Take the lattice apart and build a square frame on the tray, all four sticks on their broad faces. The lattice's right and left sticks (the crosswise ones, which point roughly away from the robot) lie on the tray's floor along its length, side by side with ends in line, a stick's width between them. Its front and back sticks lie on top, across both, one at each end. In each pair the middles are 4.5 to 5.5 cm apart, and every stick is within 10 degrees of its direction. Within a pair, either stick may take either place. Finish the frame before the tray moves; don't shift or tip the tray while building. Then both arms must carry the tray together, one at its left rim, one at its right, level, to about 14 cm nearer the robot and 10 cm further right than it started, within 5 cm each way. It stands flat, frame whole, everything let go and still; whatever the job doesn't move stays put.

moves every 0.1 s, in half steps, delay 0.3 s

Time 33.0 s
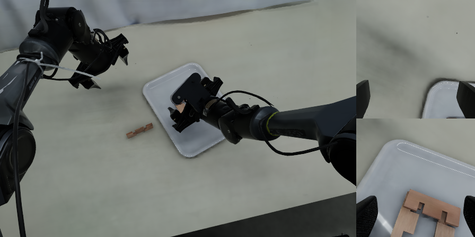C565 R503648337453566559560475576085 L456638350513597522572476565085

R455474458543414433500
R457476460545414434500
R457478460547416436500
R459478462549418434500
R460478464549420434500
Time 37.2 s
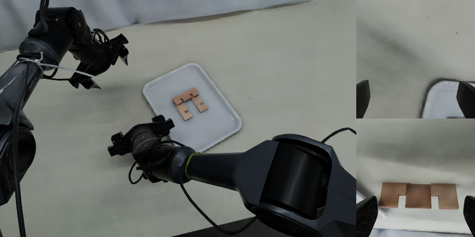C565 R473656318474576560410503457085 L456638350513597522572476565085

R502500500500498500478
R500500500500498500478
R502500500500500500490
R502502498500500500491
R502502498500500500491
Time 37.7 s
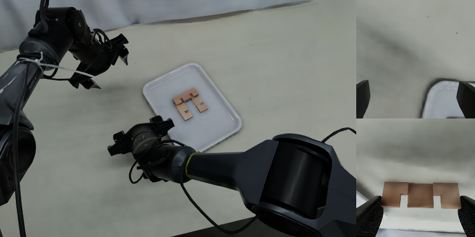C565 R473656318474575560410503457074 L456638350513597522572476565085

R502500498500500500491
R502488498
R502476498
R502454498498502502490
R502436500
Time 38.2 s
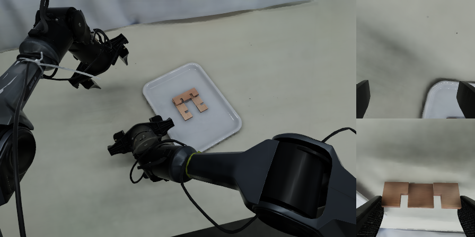C565 R473656318473575560410503457073 L456638350513597522572476565085

R520438505483524524490
R533448509465546546490
R545464510451566562490
R548478506444574569490
R546488504444578571490
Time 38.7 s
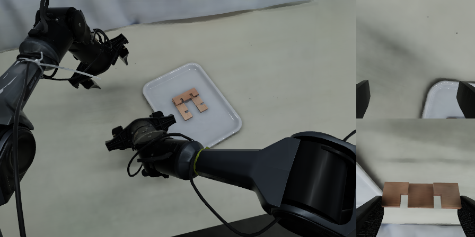C565 R475648318472577558408495462073 L456638350513597522572476565085

R544490506444580571490
R542490506446582571490
R541490508448584570490
R541490510450586570490
R541490512450588568490
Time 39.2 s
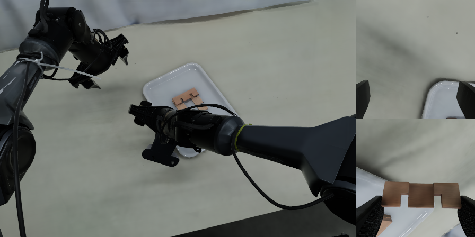C565 R486645320465582546416451523073 L456638350513597522572476565085

R543492514452590568490
R542492516454590568490
R544494518458592569490
R546496520461594567490
R547498525465596566490
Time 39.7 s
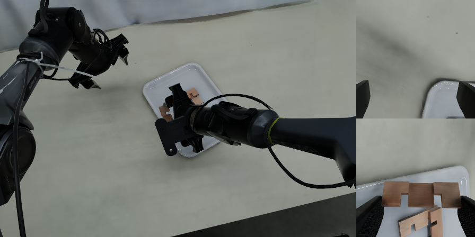C565 R497646322457580542474444579073 L456638350513597522572476565085

R551500527467598564490
R550508531471598563490
R552514533474598561490
R540526534482578546490
R528536530486558530490
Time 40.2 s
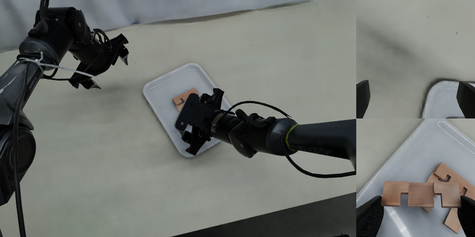C565 R508648324456573551550473582073 L456638350513597522572476565085

R515526520492534517490
R506512513497516508490
R501500510501508504490
R497498510
R497498510
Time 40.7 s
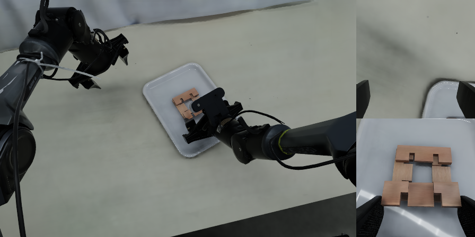C565 R515654328464571561585498553073 L456638350513597522572476565085

R497498508
R495496507
R495496505
R495496503
hold
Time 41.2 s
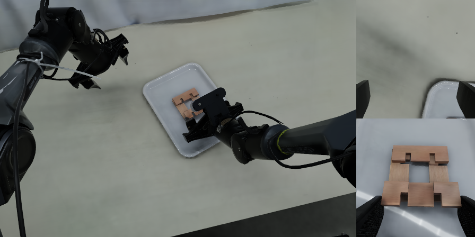C565 R515654329465570562586498551073 L456638350513597522572476565085

hold
hold
hold
R495508505502496500490
R488514511504494503490
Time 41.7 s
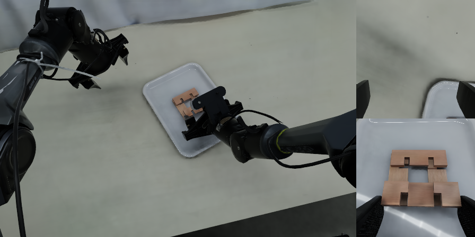C565 R515654330465569563587499550073 L456638350513597522572476565085

R488520511
R491522509
R497516508
R501506506
R501500504
R501498504
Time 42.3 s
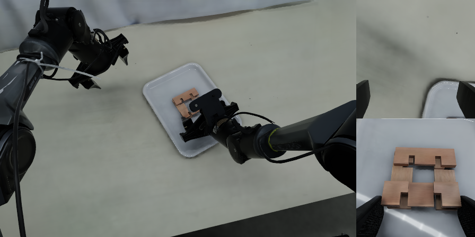C565 R513657330463568563585498552073 L456638350513597522572476565085

hold
hold
hold
hold
hold
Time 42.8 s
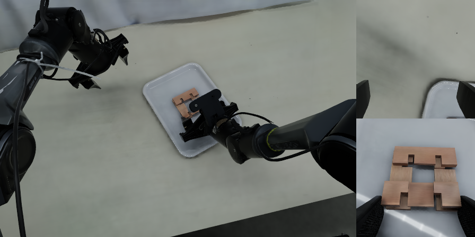C565 R513658331462568563585499552073 L456638350513597522572476565085

hold
R500500500500500500514
R500500500500500500514
R500500500500500500509
hold
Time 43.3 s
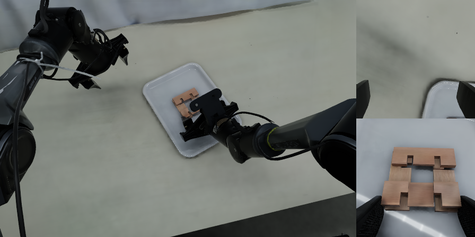C565 R513658331462568563585499552075 L456638350513597522572476565085

hold
hold
R506472501496500499500 L527506477500504500500
R512442504494502499500 L554514457502508498500
R550430515465500491474 L588522431504516499460
R587432526437498485474 L612524420508520497460
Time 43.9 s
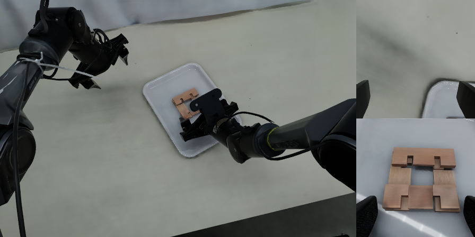C565 R513658331462568563585499552086 L456638349512597522572476565085

R615462530415490484460 L615530423508522497462
R616486520404480491471 L611534428506520497481
R582512505421482499485 L583536451502516498493
R553536493441486500500 L559536470498510500500
R521534483467490502500 L532522486
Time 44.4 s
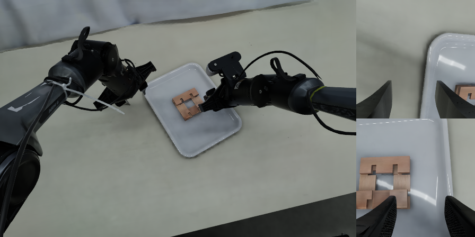C565 R528646340468587538586510550041 L474645334515597521580476554036

R502518482484492502500 L513516492
R494504485492494501500 L505508497
R493498491496496501500 L504504499
R493498491 L504504499
R495500489 L504504499
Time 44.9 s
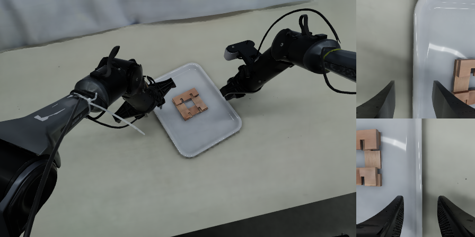C565 R538650341467594509584525549032 L483650329516597519584477549033

R495500491 L504504499
R495500493 L503504496
R497500495 L503504496
R496498497 L501504496
hold
